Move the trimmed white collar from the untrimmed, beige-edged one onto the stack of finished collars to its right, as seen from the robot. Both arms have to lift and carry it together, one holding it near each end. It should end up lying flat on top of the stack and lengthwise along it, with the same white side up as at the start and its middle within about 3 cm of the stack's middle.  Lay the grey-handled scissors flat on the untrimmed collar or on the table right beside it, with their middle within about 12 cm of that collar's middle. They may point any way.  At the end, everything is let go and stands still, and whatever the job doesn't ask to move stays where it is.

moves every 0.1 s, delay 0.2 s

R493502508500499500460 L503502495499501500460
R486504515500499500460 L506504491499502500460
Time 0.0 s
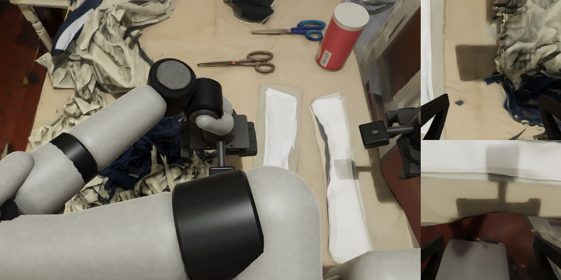C562 R595666325500600500496500600089e652579277 L504663325498600503400499496089e447590264

R474507527500497500460 L510508483498503500460
R466508536500496501466 L513511477497503500466
R458509543501496501482e470521544 L514514472495504500482
R455509544501495501494e464519544 L514514472495504500494e502502500
R454508545500495501500 L515514472496504500500e502501501
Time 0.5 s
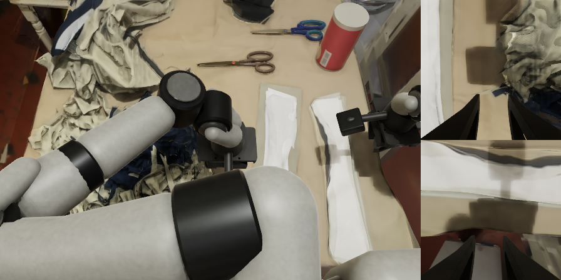C562 R585669336500600499493501600024e645586288 L508666319498600501400498500024e447591264

R454510542499495501500 L518510476497505499500
R454509544500495501500 L518508479498505499500
R453509543500494501500 L518512474496505499500
R453509543500495501500 L518513471496504499500
R454509541500495501500 L517513472496504499500e504506503
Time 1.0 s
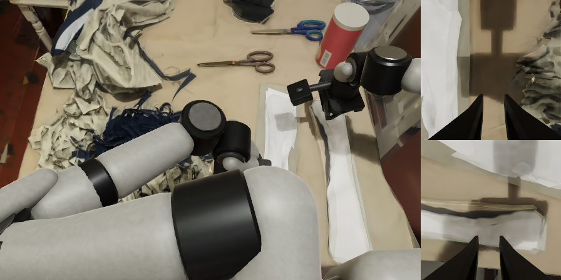C562 R565675358501600499486501599021e626594305 L515673305497600493400498508021e448594264

R458508534500496501500 L516511476496504499500e505502505
R463509527499496501500 L512507487499503499500
R472508518499497501500 L508504495501501500500
R479506513 L508504490498501500500
R487504505 L507502494e503497505
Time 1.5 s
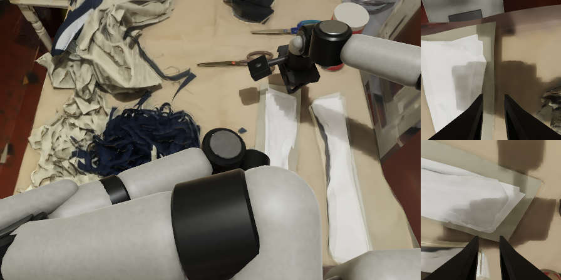C562 R548678377502600501479499598021e604599313 L521679294497599488401499515021e449597265

R494503500 L504501498e502494505
R496501497 L500499506
R499502498 L500499506
R499502498 L502500502
R498502498 L502500502
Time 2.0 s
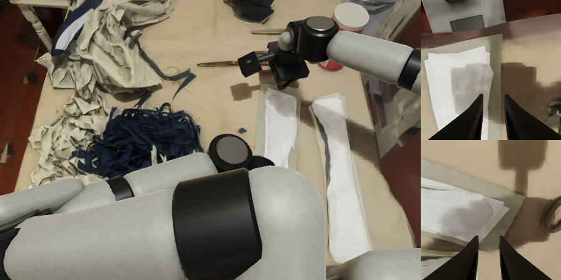C562 R544679379501600501478499598021e598600314 L523680291496599486401499516021e450597266

R499501499
hold
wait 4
R501508501500499501500 L503506502
R502516503 L506513504
R504521503 L506517504500499500500
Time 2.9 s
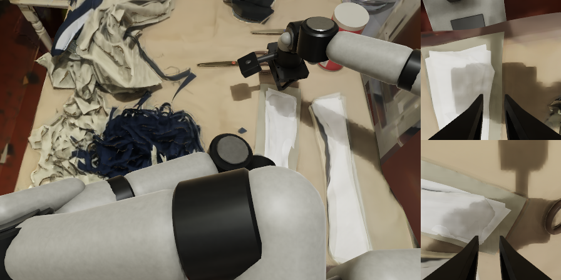C562 R543679379500600500478500598021e597601314 L523680292497599486401499516021e451598266

R502519503501499500500 L504517501e505506507
R498512503 L502513500e504499506
R498508503 L501507501
R499504503 L500501505
R500502502 L499501501
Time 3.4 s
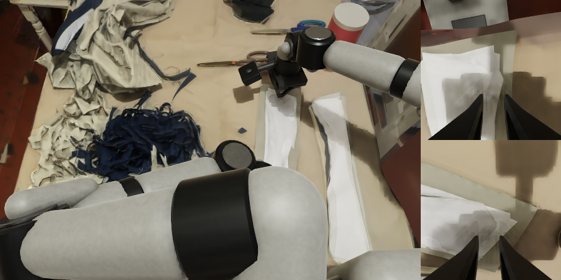C562 R544687379500600499476502597021e596604314 L525687292497599485401500514021e452602269

R500500503
R501500503
R501500503
R501500503
hold
hold
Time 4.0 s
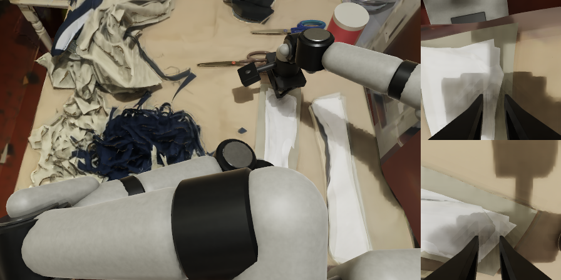C562 R544688379500600499476501597021e595605314 L525687293497599486401499514021e453602269

hold
hold
R500502501 L500502500
R500503501 L500504500
R500504501 L500504500
R497503500 L501504499
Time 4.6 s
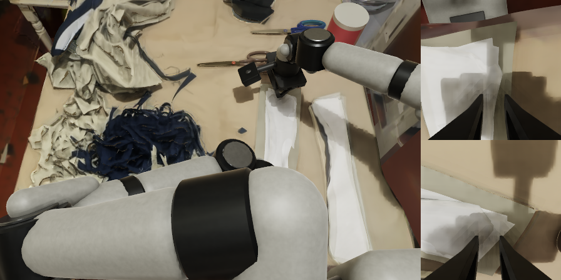C562 R545688380500600500477500597021e595605314 L525688294497599487401499514021e453602269

R498503500 L501504498e502495503
R498502500 L502503497e502494504
R499502500500500500479 L501500500500500499479
R500502500500500500479 L501501500500500500479
R501502499500500500490 L499501499500500500490
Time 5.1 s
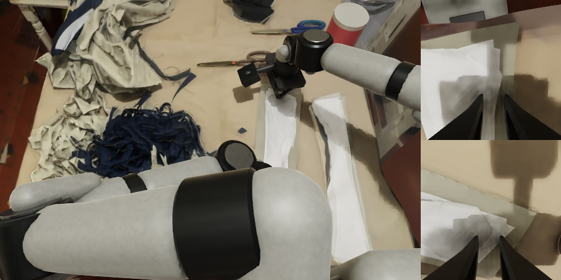C562 R544689380500600500476500597015e594605313 L525689293497599486401500515015e453601270

R501502499500501500492 L500501498500500500492
R500502499500500500492 L500501498500500500492
R499501499500500500492 L500500499500500500492
R500491500 L500490499
R500482500 L500480499
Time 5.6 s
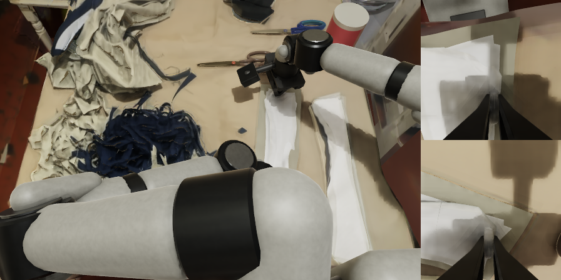C562 R544689380500600500476500597008e594605314 L525689294498599487401500515008e453600270

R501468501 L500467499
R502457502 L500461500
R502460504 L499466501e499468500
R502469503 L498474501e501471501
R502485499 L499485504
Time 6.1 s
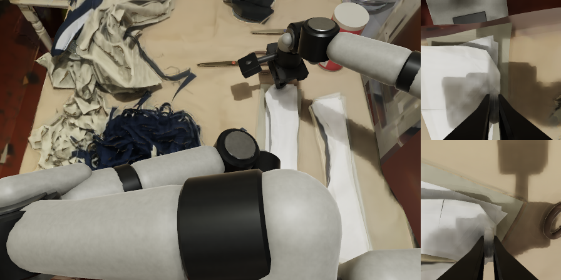C562 R543679381499600501476499597004e597601314 L526678293498599486401500515004e452593270

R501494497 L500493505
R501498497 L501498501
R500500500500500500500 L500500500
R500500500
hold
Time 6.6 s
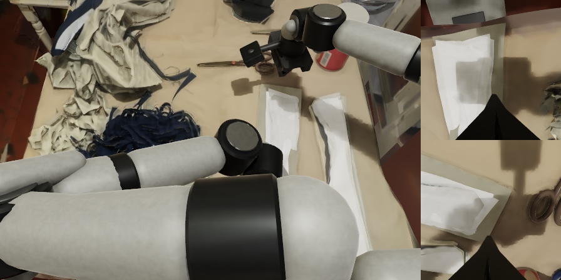C562 R544673382500600502477498597000e599598314 L525673294497599487401499515000e452587270

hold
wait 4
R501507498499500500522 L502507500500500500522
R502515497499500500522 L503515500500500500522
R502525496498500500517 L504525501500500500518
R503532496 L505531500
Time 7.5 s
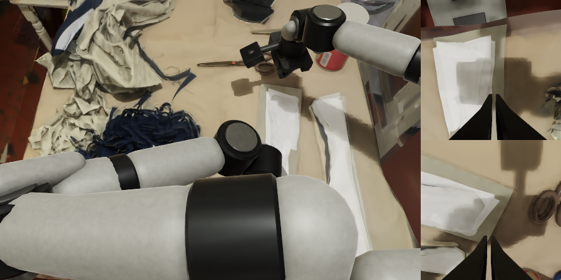C562 R544674382500600502477498597011e599598314 L525674293497599487401499515011e452588270

R500526497 L505527499e507513510
R498519498 L505520499e506507509
R498512500 L503510505
R498507501 L502506508
R498504502 L501503504
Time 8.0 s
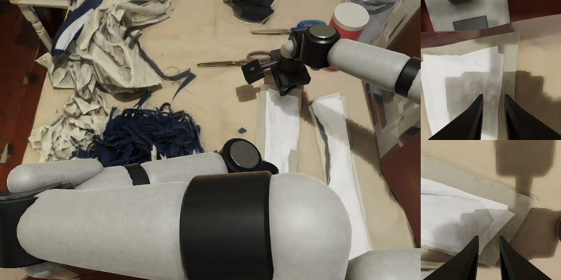C562 R546686380500600499477501597020e597604314 L526686292498599485401500515021e454595273

R499501502 L500502503
R499500502 L501501502
R499500502 L501501502
R499499502 L501501502
R499499502 L501501502
R499500501
hold
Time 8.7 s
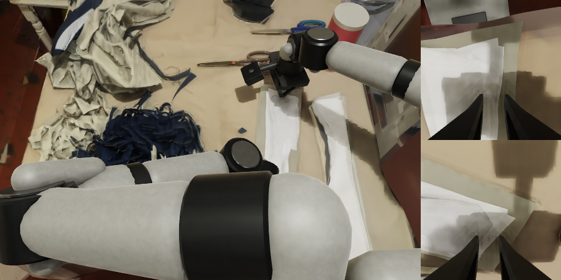C562 R546688380500600499477501597020e596605313 L526687293498599486401500515021e455595274

hold
hold
hold
R500502500 L500502500
R500504499 L500504501
R500505499 L501505500
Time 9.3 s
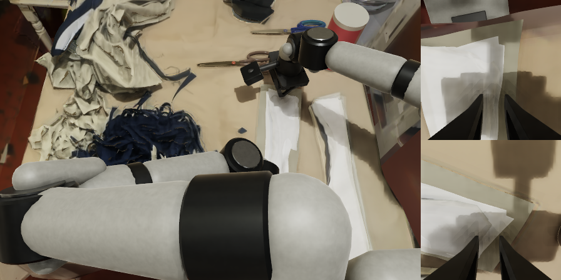C562 R546688380500600500477500597020e596605313 L527687293497599487401499515021e455596274

R500505499 L501504500
R500504500 L501503500
R499503500 L500502500
R500502499499500499479 L500501500500500500478
R500502499499500499479 L500501499500500500478
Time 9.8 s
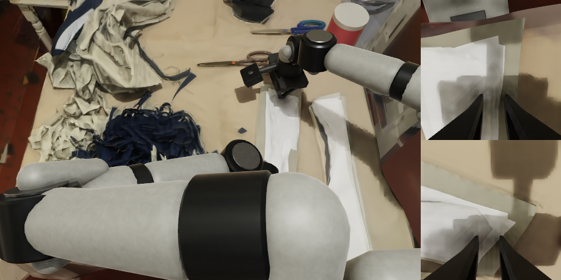C562 R546689380500600500477500597020e596605313 L527689294497599487401499515021e455597274

R502502498499500499490 L499501499500500500490
R502502498499500500492 L500501498499500500492e501496502
R500501498499500500492 L500501498499500500492
R500501498499500500492 L500500499500500500492
R500491499 L499490499
